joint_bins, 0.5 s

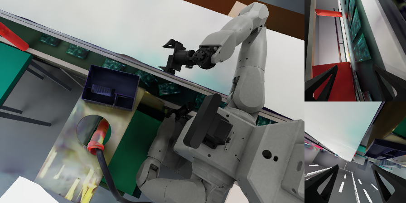R joints -84 -78 53 149 23 47 89, 399 -219 617, 78 0 -62, -26 90 -33, 89. L joints 27 20 -91 -93 -75 -37 0, 127 -271 63, -49 -81 -31, 17 27 -95, 89. Camera 244 141 1275, 13 -23 -96, -86 -51 0

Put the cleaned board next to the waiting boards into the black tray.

128 128 128 128 128 128 128 253 127 127 126 135 123 128 120 253
